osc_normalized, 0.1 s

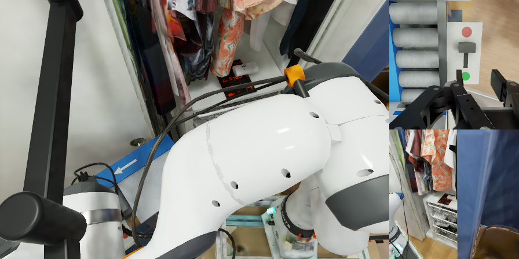R 571 106 257, -2 -2 -100, -61 80 0, 40. Camera 322 146 968, 1 -45 -89, -100 -2 0

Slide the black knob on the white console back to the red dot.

[0.000, 0.000, 0.004, 0.000, 0.000, 0.000, -0.82]
